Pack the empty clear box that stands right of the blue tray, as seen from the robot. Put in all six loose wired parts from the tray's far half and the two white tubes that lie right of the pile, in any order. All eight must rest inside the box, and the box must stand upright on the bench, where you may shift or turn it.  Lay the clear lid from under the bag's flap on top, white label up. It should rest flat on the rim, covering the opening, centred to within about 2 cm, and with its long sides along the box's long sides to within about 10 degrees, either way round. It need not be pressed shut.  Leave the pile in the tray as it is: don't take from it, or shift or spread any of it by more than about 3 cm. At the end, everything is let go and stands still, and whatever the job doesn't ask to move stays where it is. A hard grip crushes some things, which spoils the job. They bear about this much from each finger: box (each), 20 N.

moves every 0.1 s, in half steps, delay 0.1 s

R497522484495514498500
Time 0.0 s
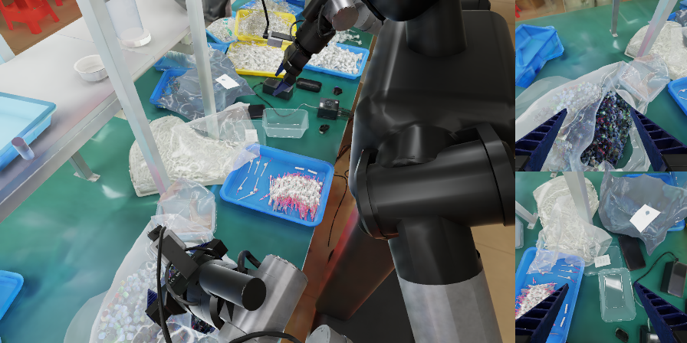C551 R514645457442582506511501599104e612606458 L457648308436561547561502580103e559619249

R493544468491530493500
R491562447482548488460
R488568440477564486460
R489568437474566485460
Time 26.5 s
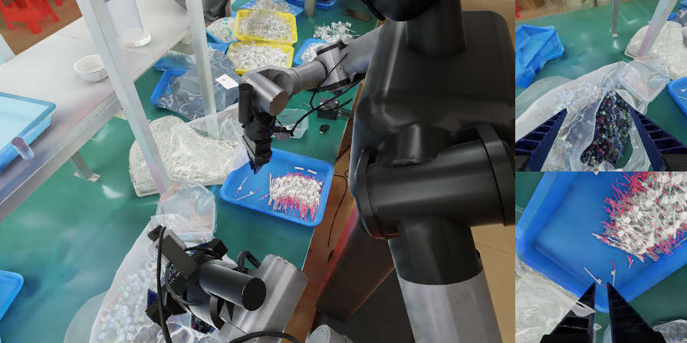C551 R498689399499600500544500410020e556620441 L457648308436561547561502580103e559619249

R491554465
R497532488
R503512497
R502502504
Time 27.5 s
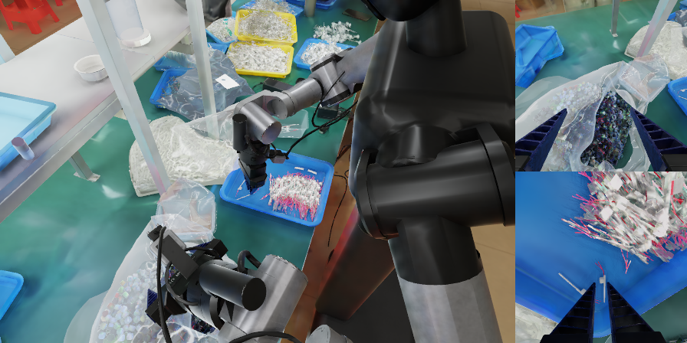C551 R497703392500600500541500409020e553624432 L457648308436561547561502580103e559619249

R499504498500500500480
R502502499500500500480
R501500497500500500492
R501500497500500500492
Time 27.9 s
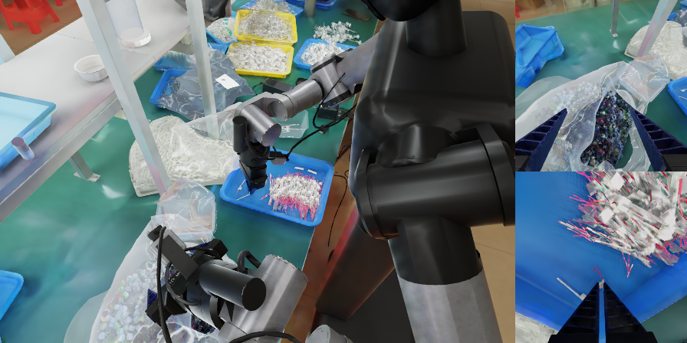C551 R497704392500600500541500409009e553624432 L457648308436561547561502580103e559619249

R501500497500500500492
hold
R503472501
R504444505
R506422530
R514414548
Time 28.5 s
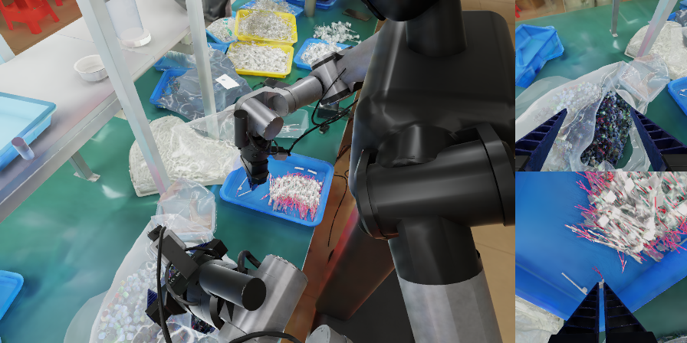C551 R498697393501600500541499409009e554623435 L457648308436561547561502580103e559619249

R529436583501506502492
R540462605501510502492
R552482622502514499492e577460585
R552484622501514502492e581452579
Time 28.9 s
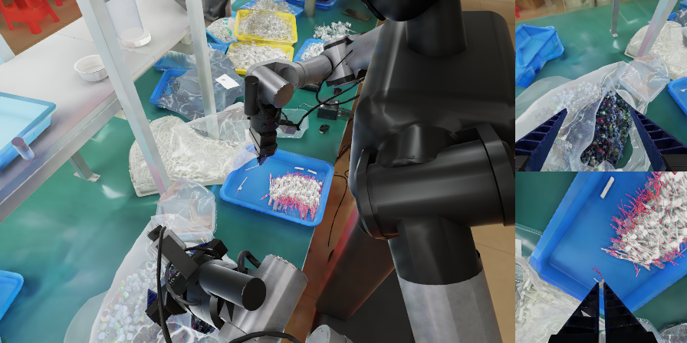C551 R505686411501600500536499407009e563617448 L457648308436561547561502580103e559619249

R550484624501514502492
R552486622500516500492
R550486624500516500492
R550486624501514502492
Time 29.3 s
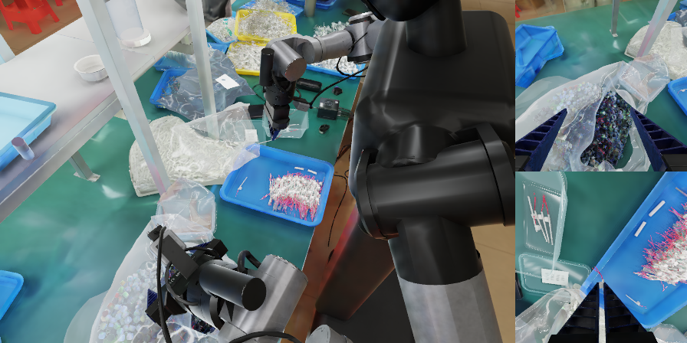C551 R516683436501600499527499404009e580607462 L457648308436561547561502580103e559619249

R549496620501512502492
R548504614500508500492
R536540585502506499492e535502496
R523574560e515534483
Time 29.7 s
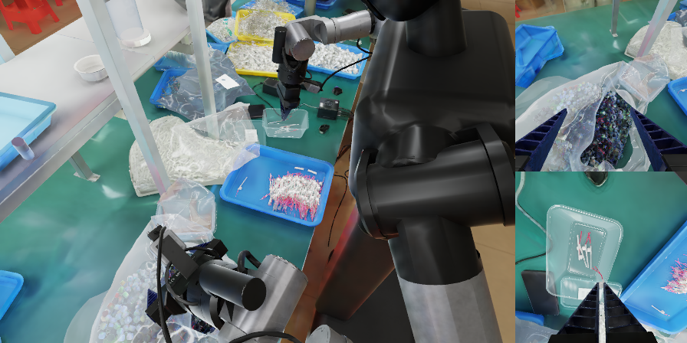C551 R525683457500600499522499402009e593598467 L457648308436561547561502580103e559619249

R515580526
R508568518
R502538506500502500514
R502512504500502500512
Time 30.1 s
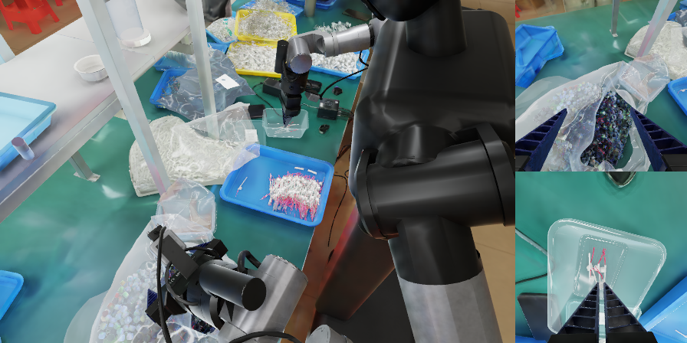C551 R529698465500600500520500402010e595605463 L457648308436561547561502580103e559619249

R498500505500500500509
hold
hold
hold
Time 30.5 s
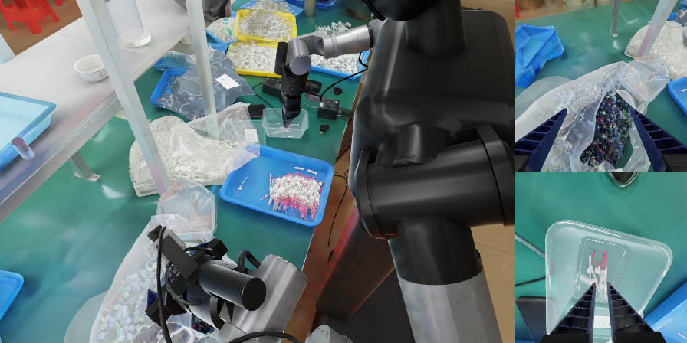C551 R529699466500600500520500402020e594605463 L457648308436561547561502580103e559619249

hold
R498474496
R496450495
R486424487
R480412474501496502500
R462436447501484502500
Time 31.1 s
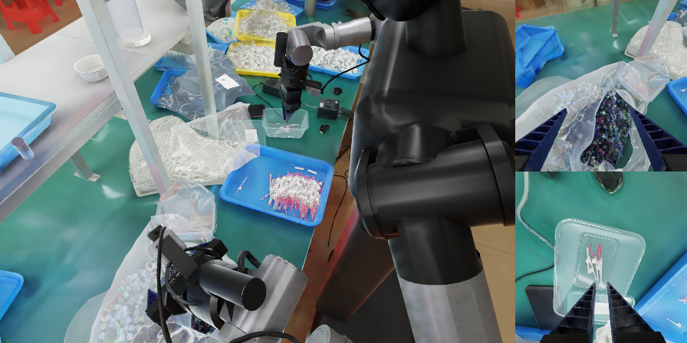C551 R528688463501600499519499402020e594602465 L457648308436561547561502580103e559619249

R449466426501476502500
R441492401498464501500
R437502397501456502500
R433506389500452500500e413544465
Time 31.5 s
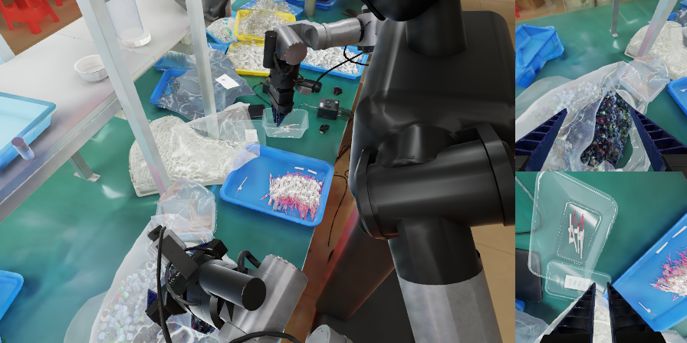C551 R517682447500600500539499408020e584604464 L457648308436561547561502580103e559619249

R434506391500450500500e409538458
R434506395500452500500
R435506397500452500500
R435510397501454502500
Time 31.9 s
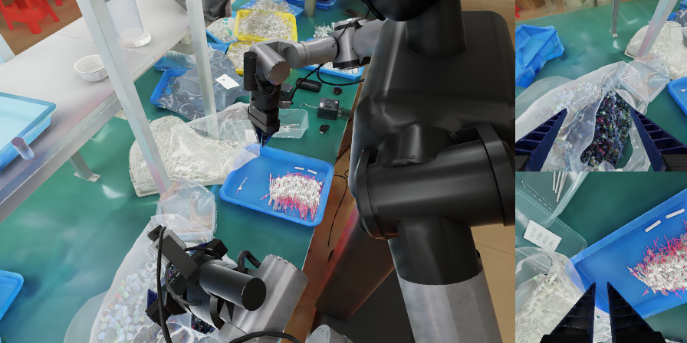C551 R504683424500600499569499428020e565611455 L457648308436561547561502580103e559619249

R436514399503458501500
R445540410502468499500
R449562422500478500500
R471564452502490499500
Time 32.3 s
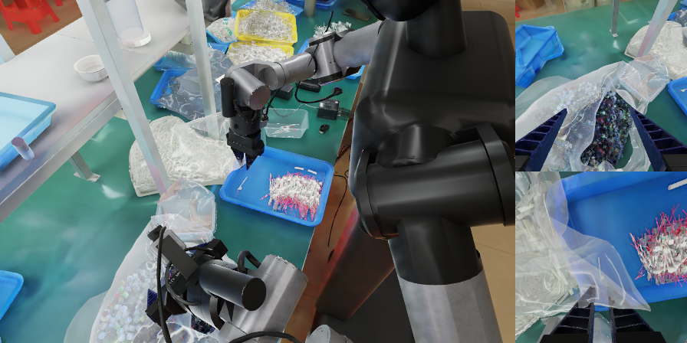C551 R491689403500600499587500450020e549614441 L457648308436561547561502580103e559619249

R482550473
R492528492
R497508497
R497500503
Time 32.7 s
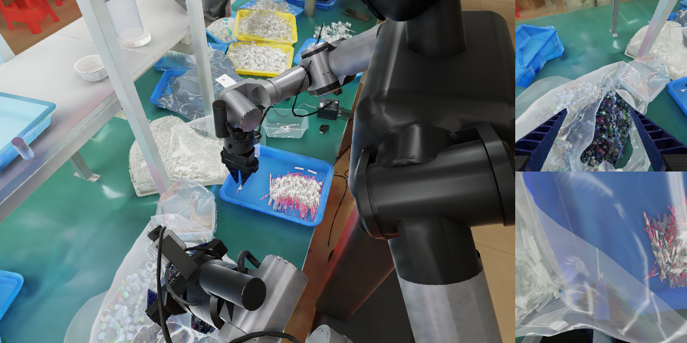C551 R488698397500600500588500452020e545616434 L457648308436561547561502580103e559619249

hold
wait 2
R497522499500496500500
R498546496
R505538496
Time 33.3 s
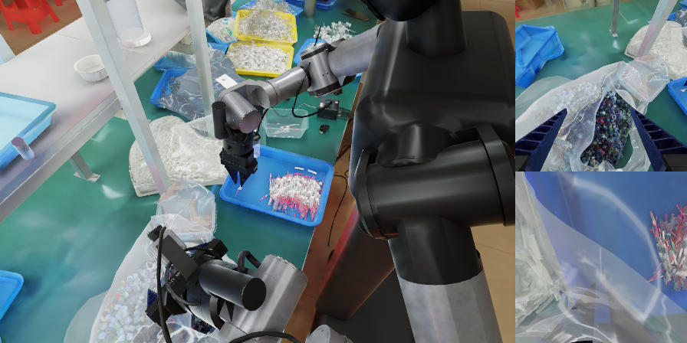C551 R487700397500600500589500454020e545617433 L457648308436561547561502580103e559619249

R506518500
R500504500500498500480
R500502500500498500480
R500502500500500500493
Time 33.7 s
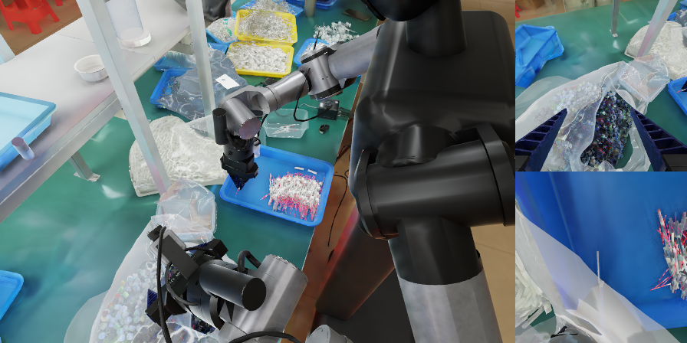C551 R487704397500600500589500454008e545618431 L457648308436561547561502580103e559619249

R500502500500500500493
R502500499500500500493
hold
R503474503
R503446507
R509422527498502501493
R521412543498504501493
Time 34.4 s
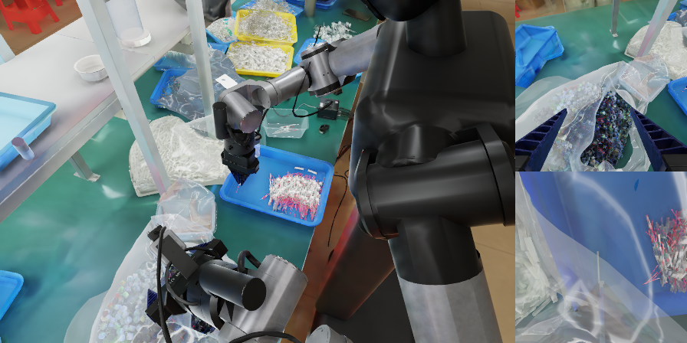C551 R489697398501600500589499454008e546616435 L457648308436561547561502580103e559619249

R537438578501520502493
R552464597501534502493
R565482613499546498493
R563484612500554500493
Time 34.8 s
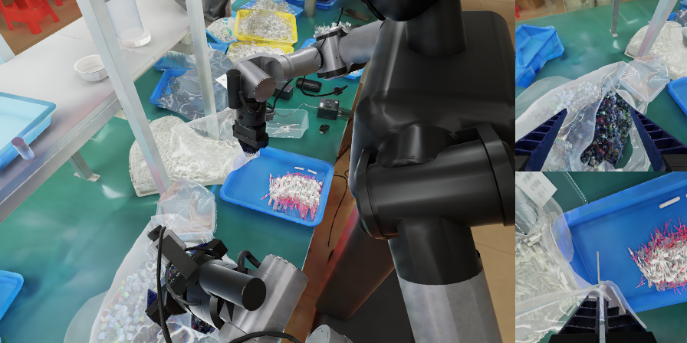C551 R497686416500600500578500438008e557612449 L457648308436561547561502580103e559619249

R564486614500558500493
R562486611498558501493
R564486614501554502493
R564486614500550500493
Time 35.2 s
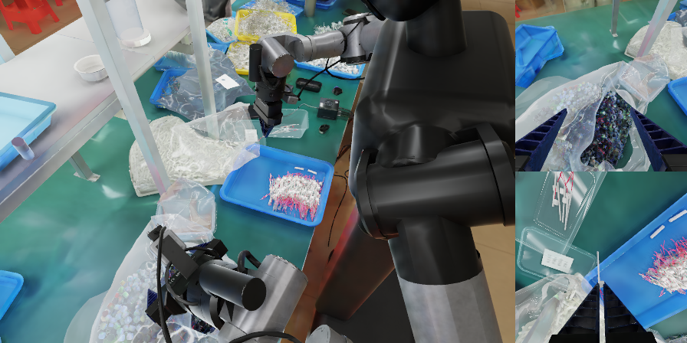C551 R510683440500600500546499411008e576608460 L457648308436561547561502580103e559619249

R559496609500538500493
R555504605501526502493
R546542578500514500493
R530574557e520528485
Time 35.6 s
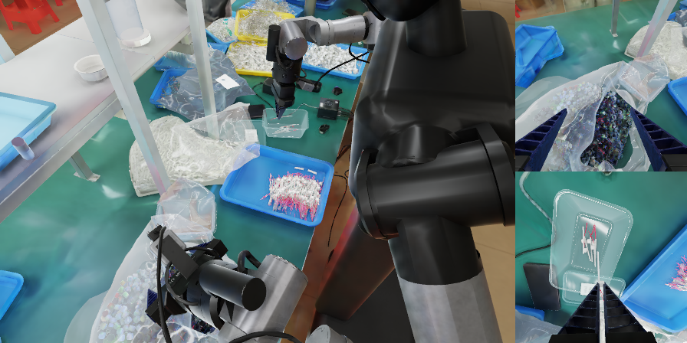C551 R522684461499600500523500403008e590603465 L457648308436561547561502580103e559619249

R520578526e504540479
R510566513
R503538503500500500514
R504516500499500498513
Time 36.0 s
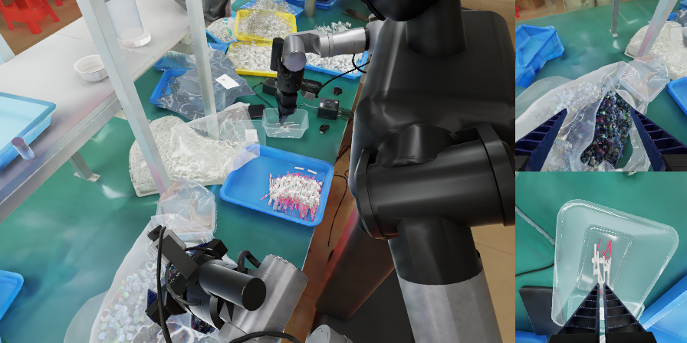C551 R525698467500600500522500402009e592608462 L457648308436561547561502580103e559619249

R498502501500500500509
hold
hold
hold
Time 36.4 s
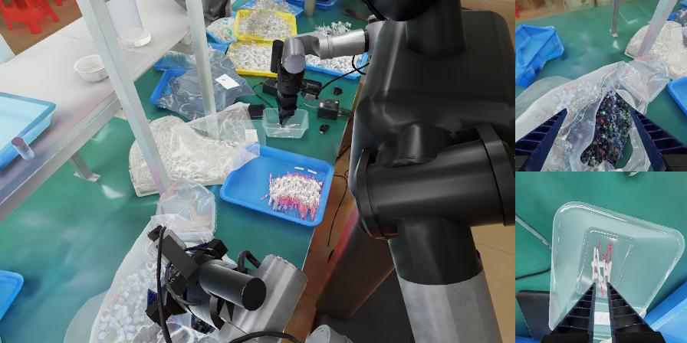C551 R525699467500600500522500402020e592609462 L457648308436561547561502580103e559619249

hold
hold
hold
R501474497
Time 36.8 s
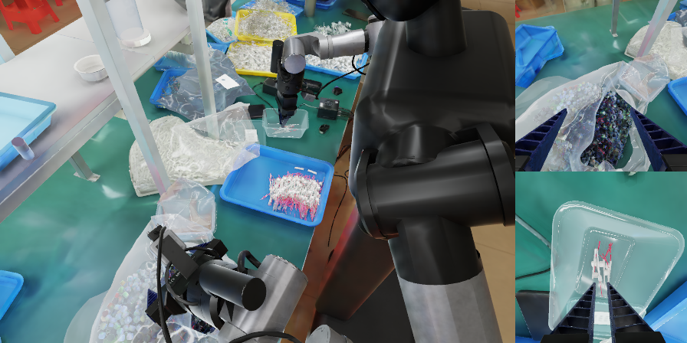C551 R525699467500600500522500402020e592608462 L457648308436561547561502580103e559619249

R502448495
R505426487502490499522
R509418470503480497522
R516442441507462495511
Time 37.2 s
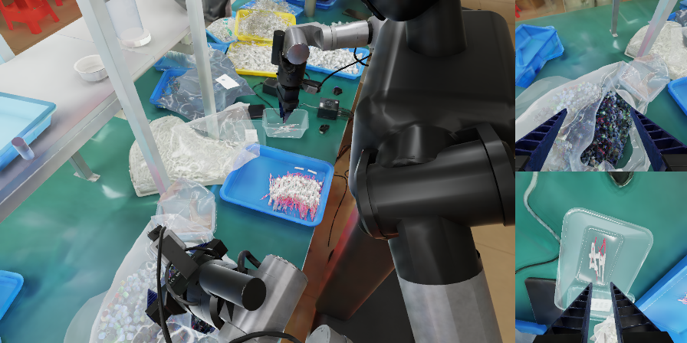C551 R526688464501600500526500404035e593604464 L457648308436561547561502580103e559619249

R520470420507446495500
R528496401507434491500
R528506401509428490500
R528512392507424491500
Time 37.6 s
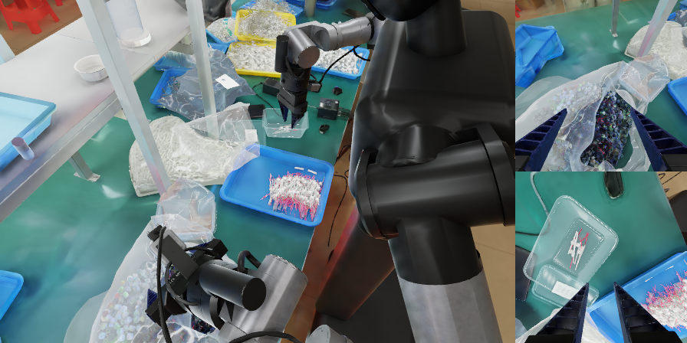C551 R530682447504600507563502422041e591603465 L457648308436561547561502580103e559619249

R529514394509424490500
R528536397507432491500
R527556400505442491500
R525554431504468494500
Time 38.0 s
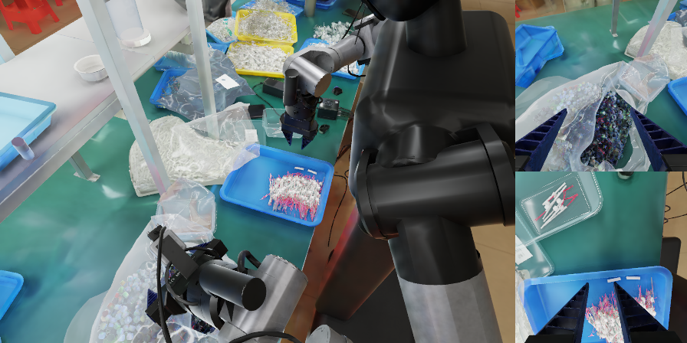C551 R535688426505599515593501463041e584610460 L457648308436561547561502580103e559619249

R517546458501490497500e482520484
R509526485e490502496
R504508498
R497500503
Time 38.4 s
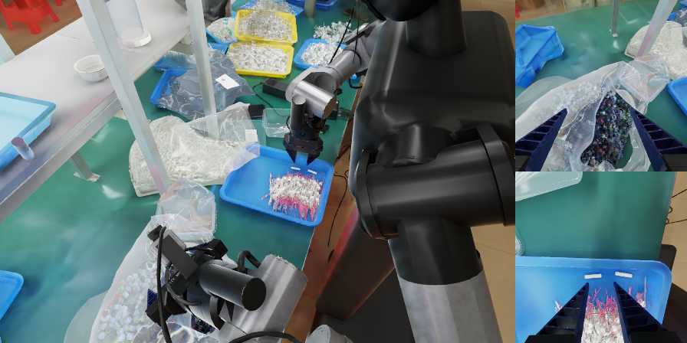C551 R538696418505599516596500473041e580615456 L457648308436561547561502580103e559619249

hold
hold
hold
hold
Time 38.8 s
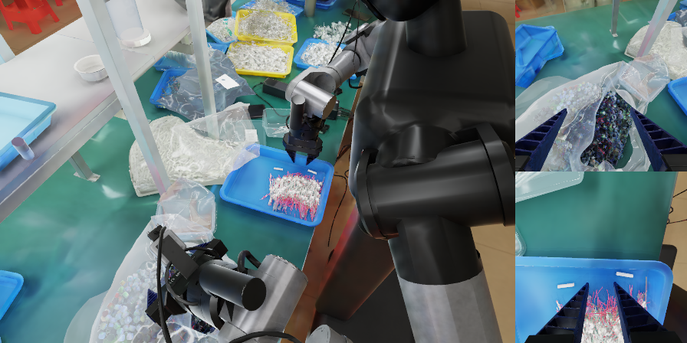C551 R538696418505598517596500472041e579615456 L457648308436561547561502580103e559619249

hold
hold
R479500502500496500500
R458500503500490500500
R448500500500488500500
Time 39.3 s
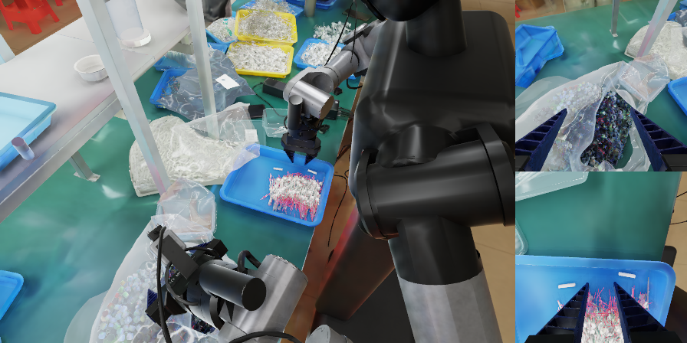C551 R536696418505598517597499475041e578615456 L457648308436561547561502580103e559619249

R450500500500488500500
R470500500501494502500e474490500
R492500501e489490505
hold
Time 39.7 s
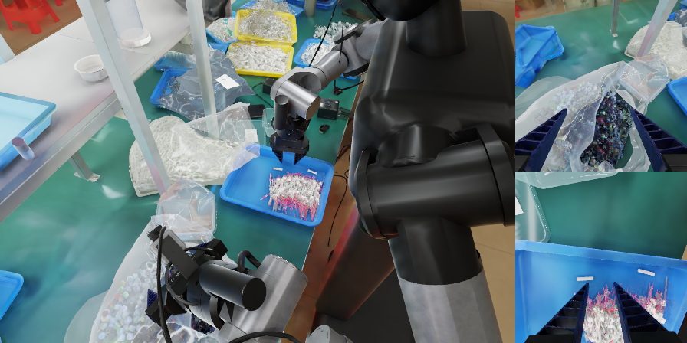C551 R528696418504598517598500481041e571615455 L457648308436561547561502580103e559619249

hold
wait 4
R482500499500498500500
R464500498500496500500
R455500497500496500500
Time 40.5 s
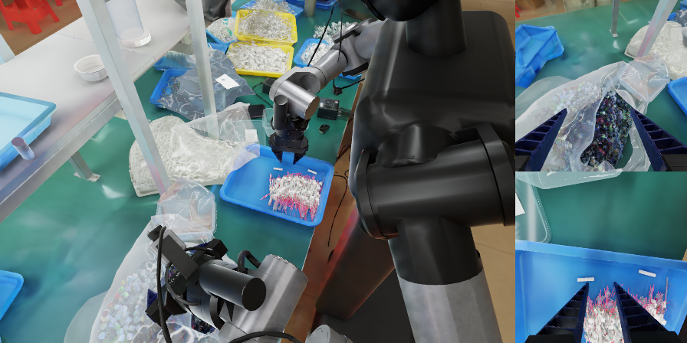C551 R526696418504598517598500482041e570614455 L457648308436561547561502580103e559619249

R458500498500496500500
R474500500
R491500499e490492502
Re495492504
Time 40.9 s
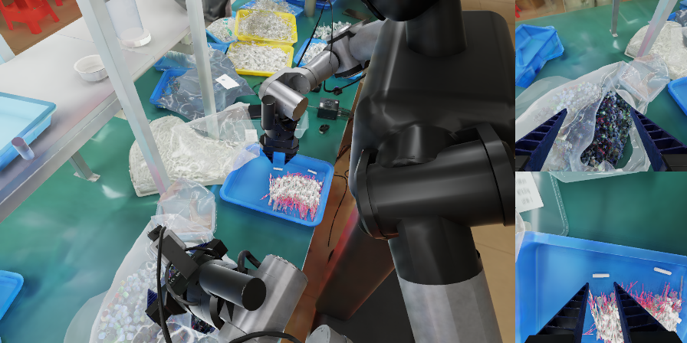C551 R520696418503598517599500485041e565614453 L457648308436561547561502580103e559619249

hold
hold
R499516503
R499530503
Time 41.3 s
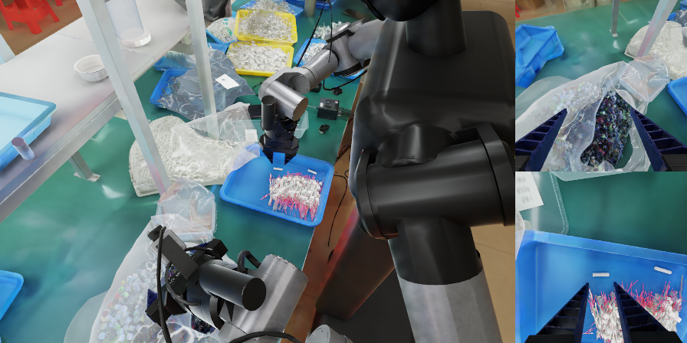C551 R519696418503598517599500485041e564614453 L457648308436561547561502580103e559619249

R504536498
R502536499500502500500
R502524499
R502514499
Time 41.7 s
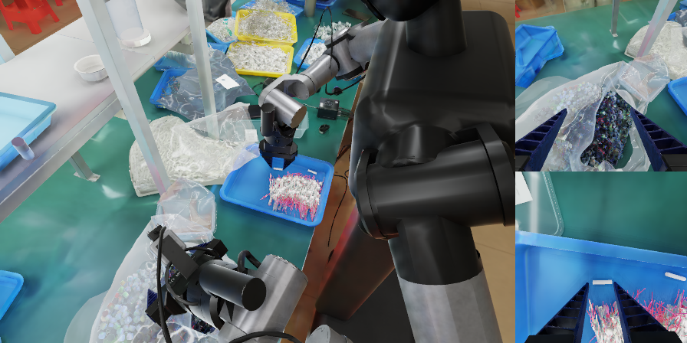C551 R519702418503598517599500484041e565615451 L457648308436561547561502580103e559619249

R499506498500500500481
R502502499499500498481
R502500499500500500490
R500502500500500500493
